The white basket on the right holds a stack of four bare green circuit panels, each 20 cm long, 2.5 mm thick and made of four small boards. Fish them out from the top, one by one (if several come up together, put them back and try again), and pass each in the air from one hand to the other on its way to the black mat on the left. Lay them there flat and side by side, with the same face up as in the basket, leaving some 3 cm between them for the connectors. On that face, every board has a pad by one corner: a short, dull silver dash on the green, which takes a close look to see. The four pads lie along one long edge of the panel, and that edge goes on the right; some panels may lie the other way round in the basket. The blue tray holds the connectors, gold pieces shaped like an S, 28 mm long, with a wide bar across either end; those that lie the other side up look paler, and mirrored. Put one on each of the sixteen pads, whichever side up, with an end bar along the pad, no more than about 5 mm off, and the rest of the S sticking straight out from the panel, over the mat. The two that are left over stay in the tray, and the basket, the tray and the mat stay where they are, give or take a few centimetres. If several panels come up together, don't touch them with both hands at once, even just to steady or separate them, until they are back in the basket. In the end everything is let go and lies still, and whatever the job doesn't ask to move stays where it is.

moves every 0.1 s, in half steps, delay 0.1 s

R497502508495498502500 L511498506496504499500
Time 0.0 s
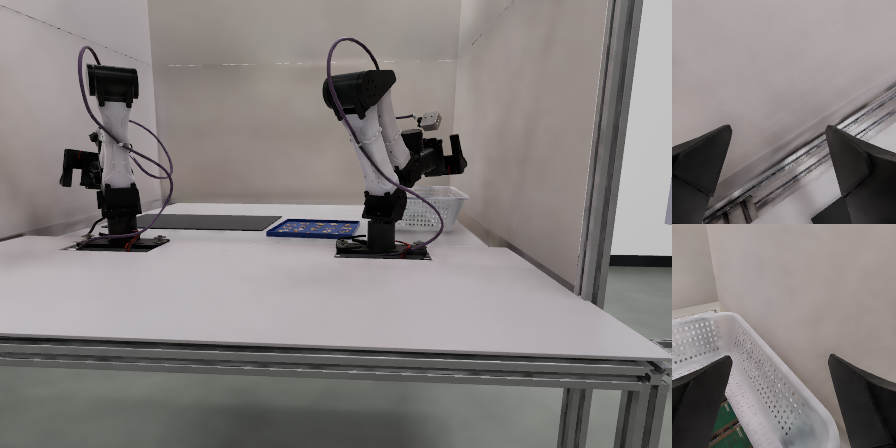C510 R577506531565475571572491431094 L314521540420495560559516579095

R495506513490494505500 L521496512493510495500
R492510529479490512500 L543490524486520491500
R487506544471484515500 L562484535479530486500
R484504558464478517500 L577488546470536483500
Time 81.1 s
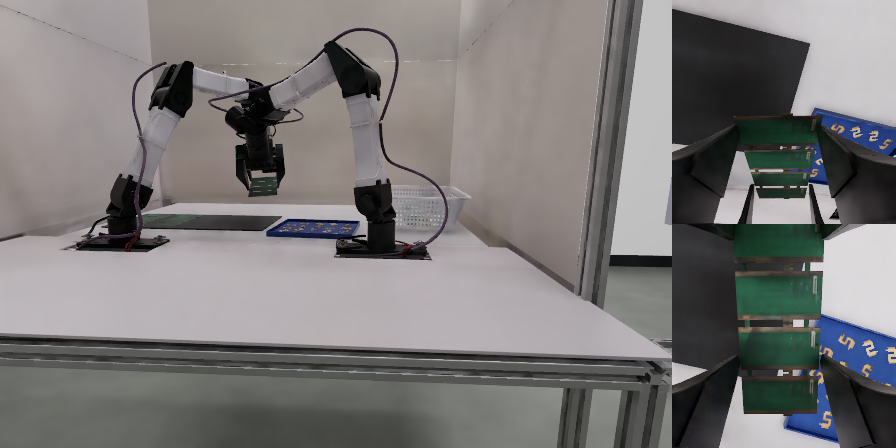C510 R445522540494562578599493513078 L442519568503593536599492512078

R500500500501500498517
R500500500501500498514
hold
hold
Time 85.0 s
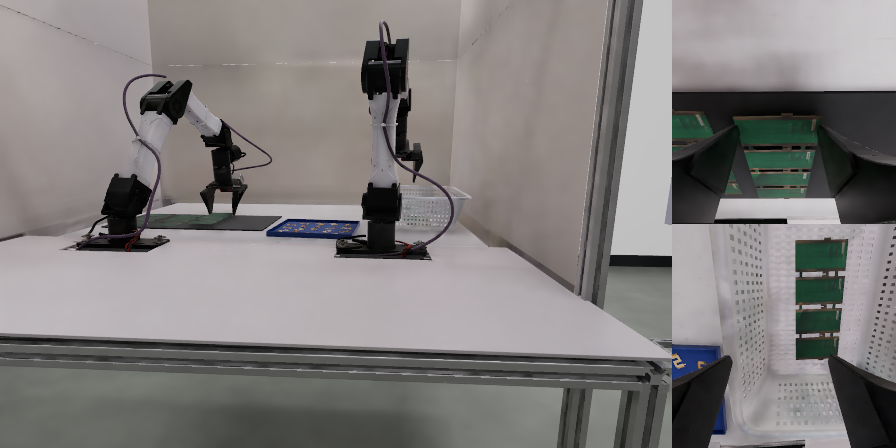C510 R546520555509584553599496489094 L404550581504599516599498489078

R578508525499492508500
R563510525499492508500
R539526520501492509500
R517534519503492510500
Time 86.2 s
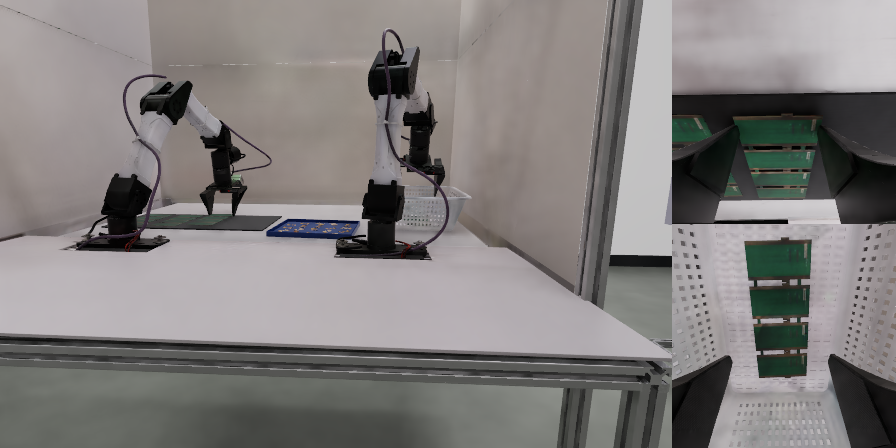C510 R562531557508588547599497489094 L404551581505599516599497489079

R499524515506498506500
R499520515506498506500
R498514512506498506500
R498508512506498506500
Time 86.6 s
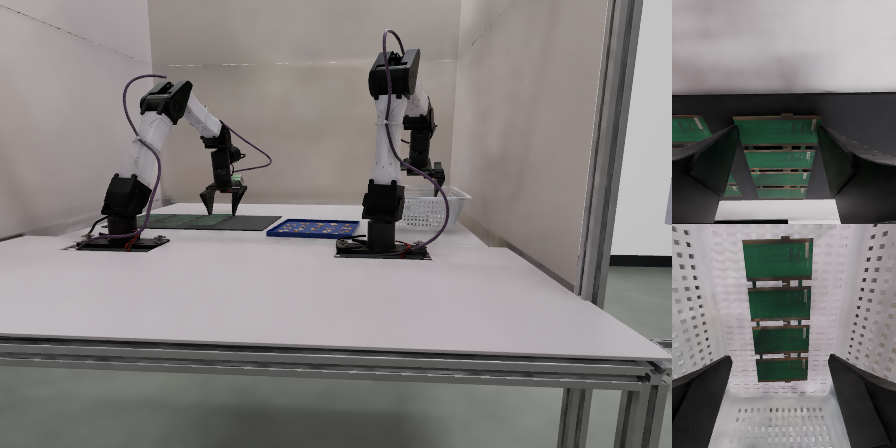C510 R562534557508588547599497489094 L404551581505599516599497489079

R498508512506498506500
R498508512506498506500
R498508512506498506500
R497508509506498506500
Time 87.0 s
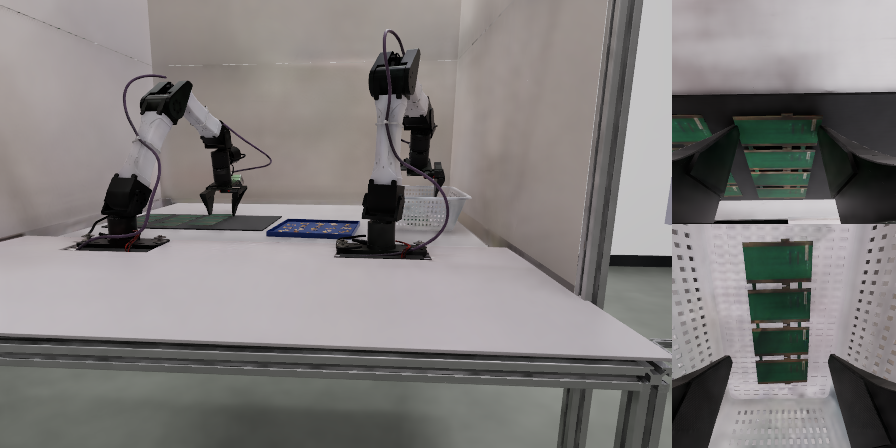C510 R562534558507587548599497489094 L404551581505599516599497489079

R498506506504498506500
R499502504
R499498504
hold
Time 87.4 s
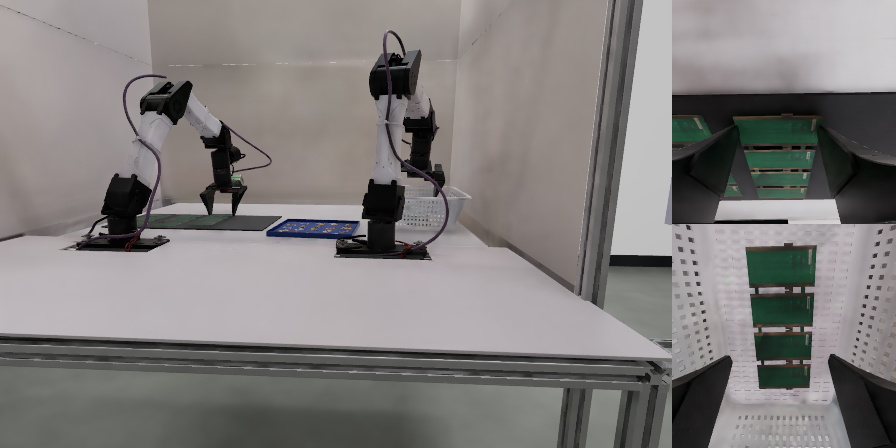C510 R562535559505587550599500490094 L404551581505599516599497489079

hold
hold
hold
R500512494505500498500 L498500499500498500517
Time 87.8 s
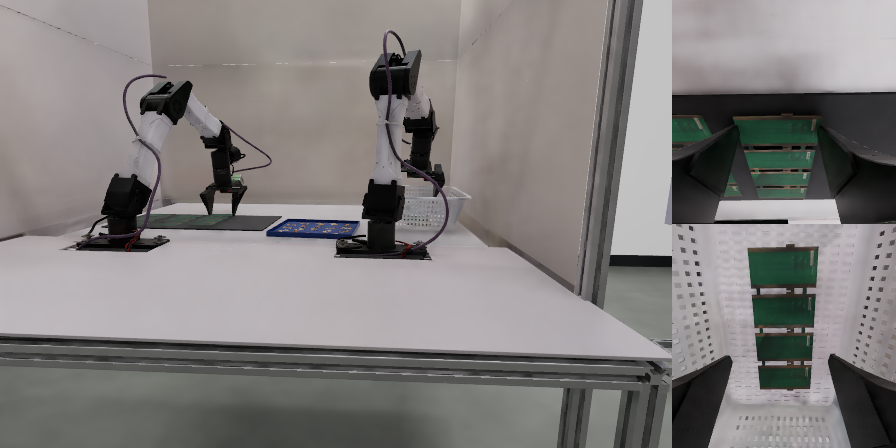C510 R561535559504586550599501490094 L404551581505599516599497489079

R501526485511500498500 L498500499500498500517
R501550473522502497500 L498500499500500500516
R504554470534502495500
R510524491535500491500
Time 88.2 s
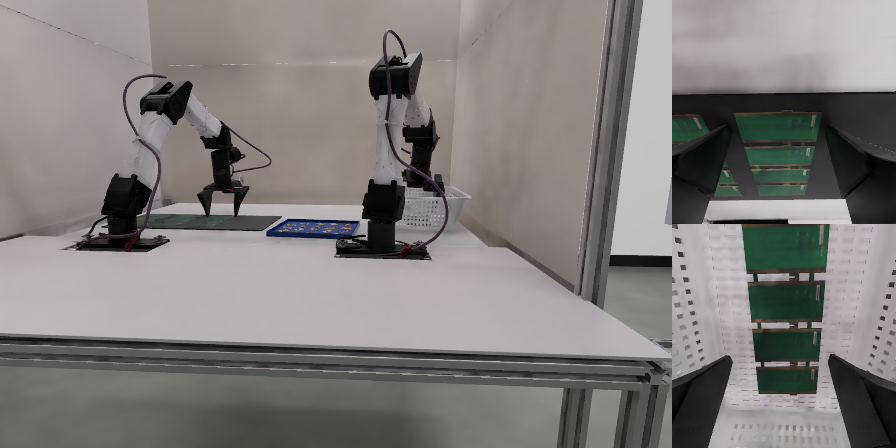C510 R560544553503587550599503489094 L404551580504599516599497489094

R514506515536498489500 L500490500
R517496531531498490500 L500480500
R510504520522498493500 L505460491506498500500
R506504513515498495500 L511440487513500498500
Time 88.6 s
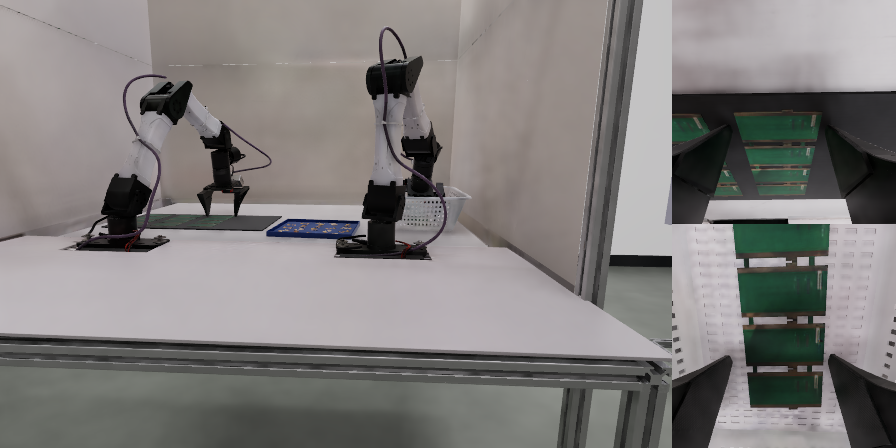C510 R561549551505580560599502489094 L404551580504599515599498489094

R503500510510500497500 L523422470526500499500
R502500505 L534408459537498496500
L538414465540498495500
L539424480542498494500
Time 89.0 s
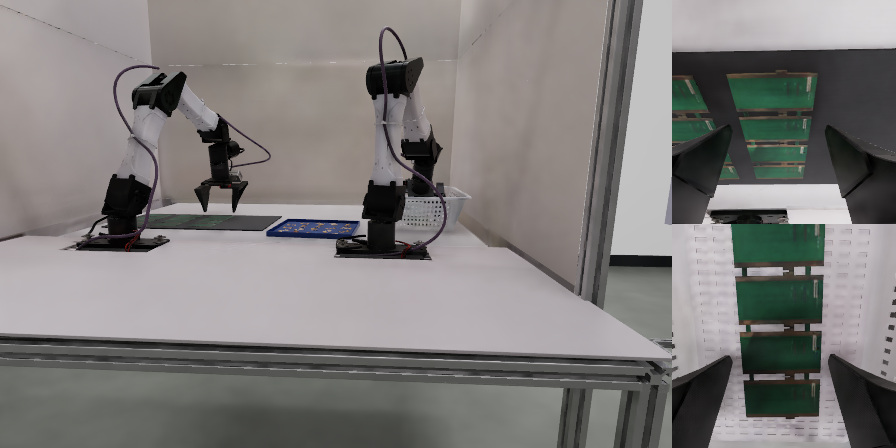C510 R562550553506577563599500490094 L406544572504598519599498488094

L530442494540494495500
L524456493535494497500
L522456497533494497500
L522454504531496496500
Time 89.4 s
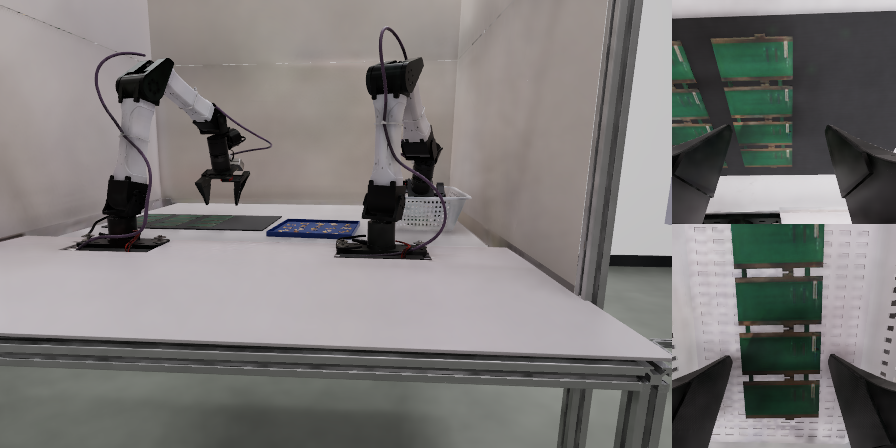C510 R562550553506577564599500490094 L409539565505595531599499487094

L518458510529494495500
L515462512525494496500
R499502497 L516466510525494496500
L514464507523496495500
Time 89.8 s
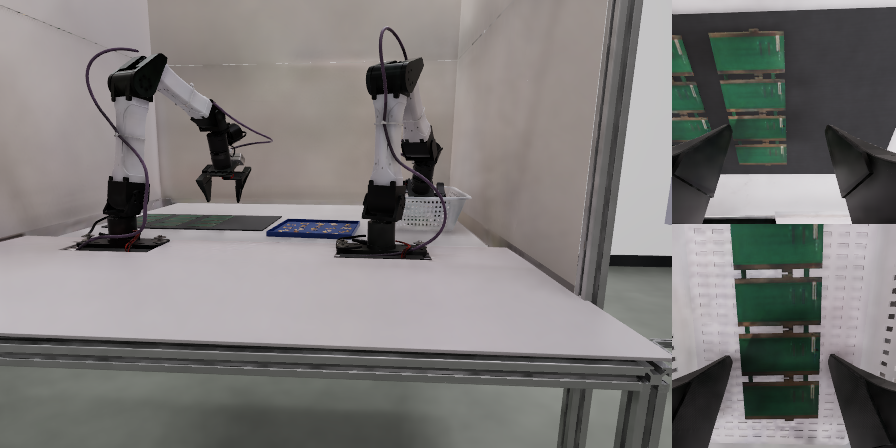C510 R562550553506576564599500490094 L411536563505592538599499487094

L515464505523496495500
L516460508523496495500
L512466513520496497500
L510470514518496496500
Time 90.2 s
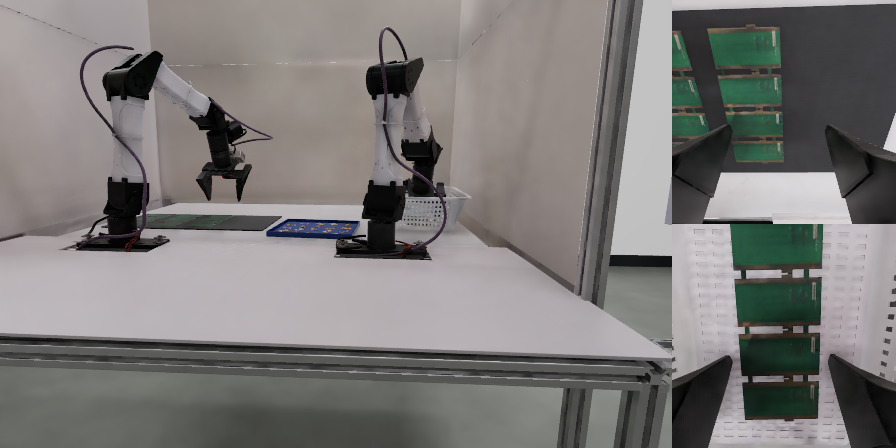C510 R562550553507576564599500490094 L412535562506591541599500487094

R497502497 L507474517517496495500
L507476517514496496500
L509474518514496496500
L509474518514498496500
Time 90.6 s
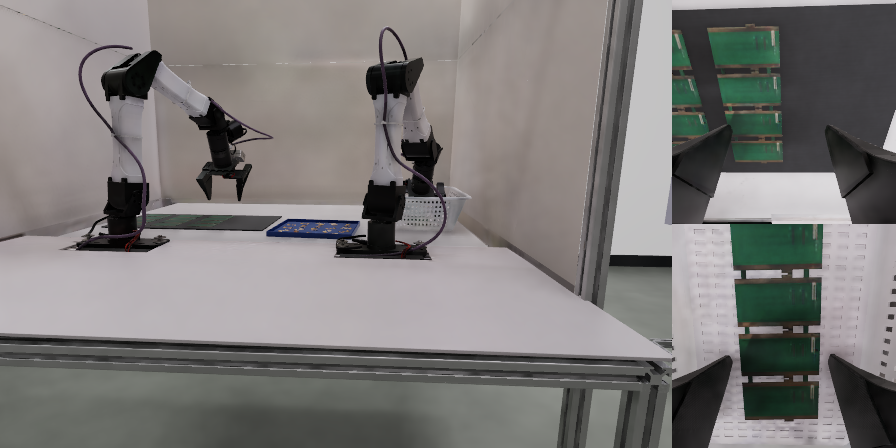C510 R562550553507576564599500490094 L412535561505590542599500487094

L509474518514498496500
L508478513512498496500
L505486510507498498500
L502496505
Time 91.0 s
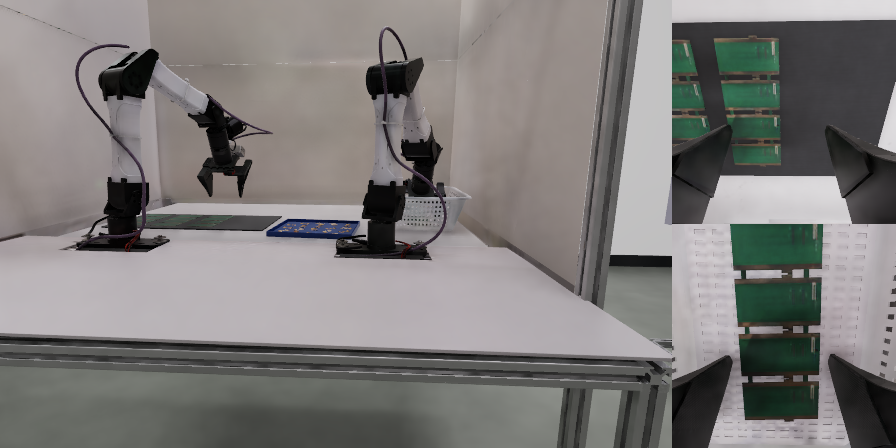C510 R562550553507576565599500490094 L413532563506588548599499489094

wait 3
R498500499
R500500500
R500500500497500501495
R500500500497500501495
